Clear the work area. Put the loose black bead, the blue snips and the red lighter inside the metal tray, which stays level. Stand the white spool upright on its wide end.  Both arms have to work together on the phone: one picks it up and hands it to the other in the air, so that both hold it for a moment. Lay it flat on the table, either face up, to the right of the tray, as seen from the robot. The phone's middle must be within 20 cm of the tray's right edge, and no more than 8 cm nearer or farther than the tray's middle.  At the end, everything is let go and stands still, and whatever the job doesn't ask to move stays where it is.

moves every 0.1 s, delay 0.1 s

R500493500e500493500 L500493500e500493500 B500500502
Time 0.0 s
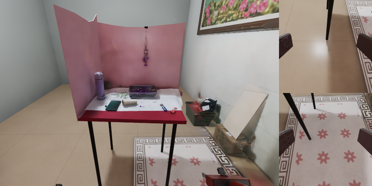C522 R604679381502567574600499497094e605640257 L404693369502566575600497500094e396643244 E500523

R501486500e500486500 L500487499e499486499
R501482500e500482500 L500483499e499482499
R500482500e500482500 L500483499e500482499
R500483499e500482500 L500483499e500482499
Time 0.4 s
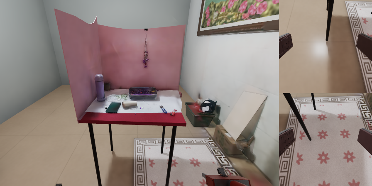C522 R607673383502567574600499498094e608635259 L407688371502566575600497500094e399638246 E500523

R501483499e500482500 L500482499e499481499
R501482500e500481500 L500482499e499481500
R500482500e500481500 L500483500e500481500
R500482500e500482500 L500483500e500482500
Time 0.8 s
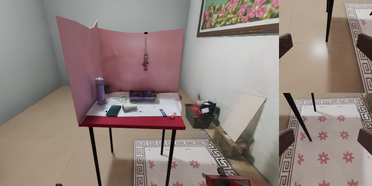C523 R605679380502567574600499498094e607640256 L405693368502566575600497500094e398643243 E500523

R501482500e500482500 L500483499e499482499
R501482500e500482500 L500483499e499482499
R500482500e500482500 L500482499e500482499
R500482499e500482500 L500482499e500482499
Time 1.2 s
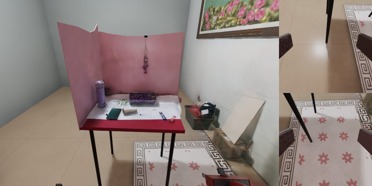C522 R604674380502567574600499498094e606635257 L404688369502566575600497500094e397638243 E500523

R500482499e500482500 L500483499e499481499
R501482500e500481500 L500483499e499481500
R501485500e499484500 L500485499e500484500
R500492500e500492500 L500492500e500492500
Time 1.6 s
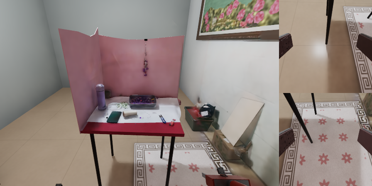C522 R604677380503567574600499496094e604638256 L404691371503566575600497498094e395641245 E500523

R500498500e500498500 Le500498500
Re500500500 Le499500499
Re500500500 Le499500499
Re500500500 Le500500499
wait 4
E542593
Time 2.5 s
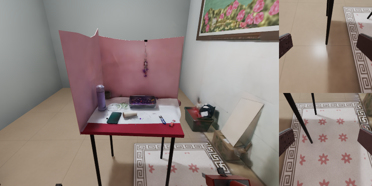C522 R604677381502567574600499498094e606639258 L404692370502566575600497500094e397642244 E501525

E542593
E517551
E501511
hold
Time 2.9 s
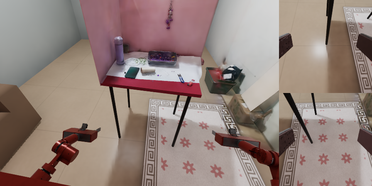C541 R626675361513567573599499483094e610636238 L427689378513566574599497485094e402639255 E508541

hold
R489486496498495498500 L505488501498501501500
R479473492496489496500 L509477503497502501500
R467459489495483495500 L516463509496503502500
R458452485494479494500 L520457512494504503500
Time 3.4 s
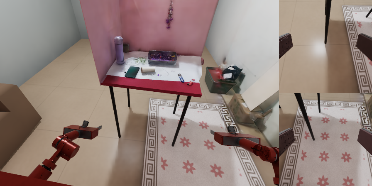C541 R622670359509569572600497491094e611636239 L429685378514568572599497484094e402639257 E508541

R453450484496476493500 L525449519494505503500
R453451484497476493500 L526447521493505503500
R452452483497476494500 L527442520493505503500
R452451484498475495500 L528440516493506503500
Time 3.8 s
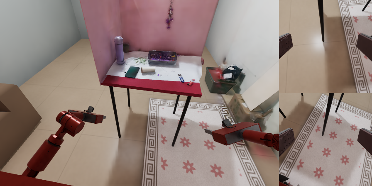C541 R602650352492574567596488525094e616632247 L438666384514576564597500478094e406635278 E508541

R452451484500474495500 L527439507493506503500
R452451484502474495500 L525438498493506503500
R451451484503475496500 L523438489493507502500
R451450484504475497500 L522439483492507502500
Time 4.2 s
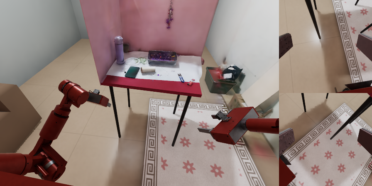C541 R580627344472576558576481562094e617623265 L450638386516584552595502468094e416620303 E508541

R452451483506475497500 L521441483493506502500
R453452484507475498500 L521442484493506502500
R463463488505481499500 L517456490495505501500
R472472491504486499500 L513468496497504500500e503468519
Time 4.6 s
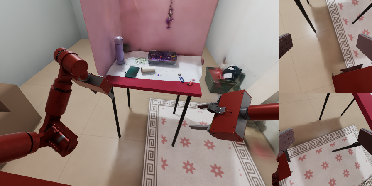C541 R562609338456573552552473581094e612614278 L458616379517589542592501460094e426604316 E508541

R486486495503493499500 L506484499e495482511
R496495498 L501494500
hold
hold
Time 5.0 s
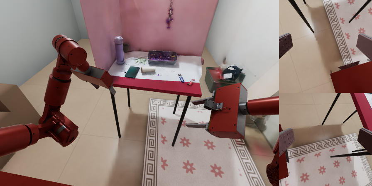C541 R554602336450571549541469586094e609610283 L462608378519590539590500457094e427596321 E508541

B505498501
B509496502
B514494502
B516493503
B517492503
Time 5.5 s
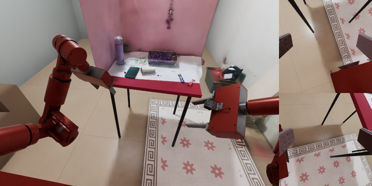C541 R551602336450572549540469586094e606610284 L458608377519590539591500458094e424596320 E508541

B517492503
B517492503
B517492503
B517492504
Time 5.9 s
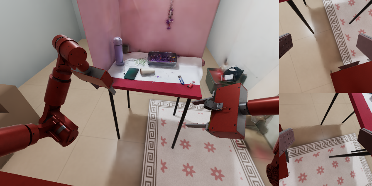C541 R550604337450572549541469586094e605611285 L458610379519590539590500457094e423598322 E508541

B517492504
B518492503
B518492503
B518492503
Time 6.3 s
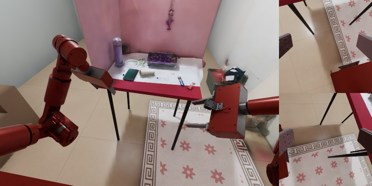C541 R550602336451572549541469586094e605609283 L458608378519590539590500456094e423596321 E508541

B517492504
B517492504
B517492504
B517492503
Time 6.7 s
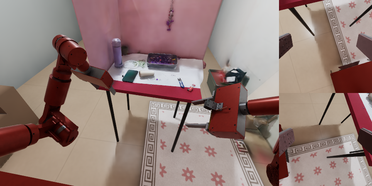C541 R549602340450572549541469586094e604610287 L457608382519590539590500457094e422596325 E508541

B517492503
B517492503
B517492503
B517492503
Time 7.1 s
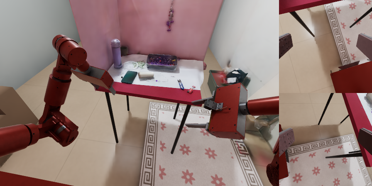C541 R551600339450572549541469586094e606607286 L459606381519590539590500457094e424594324 E508541

B518492504
B518492504
B518492503
B517492503
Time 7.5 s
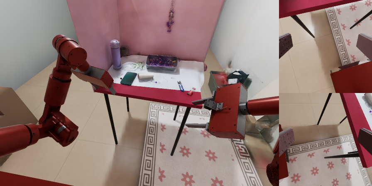C541 R551602337450572549541469586094e606609285 L459608380519590539590500457094e424596322 E508541

B517492503
B517493504
B517493504
B517492504
